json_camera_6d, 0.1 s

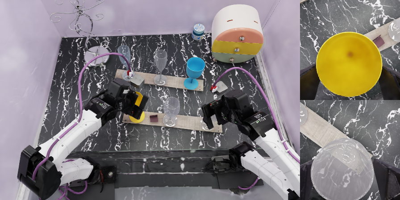R 266 57 904, -31 -19 93, 88 -43 20, 90. L -72 19 920, 40 -18 90, 84 46 -28, 90. Camera 962, -3 -47 -88
{"right": {"position": [0.266, 0.057, 0.904], "rotation": [-0.365, -0.880, -0.303, 0.879, -0.433, 0.201], "gripper": 0.090}, "left": {"position": [-0.072, 0.019, 0.920], "rotation": [0.368, -0.867, -0.338, 0.842, 0.464, -0.275], "gripper": 0.090}}

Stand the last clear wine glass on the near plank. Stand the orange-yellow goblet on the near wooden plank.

{"right": {"position": [0.278, 0.057, 0.850], "rotation": [-0.362, -0.881, -0.304, 0.879, -0.431, 0.204], "gripper": 0.091}, "left": {"position": [-0.092, 0.021, 0.866], "rotation": [0.374, -0.871, -0.320, 0.842, 0.463, -0.277], "gripper": 0.091}}
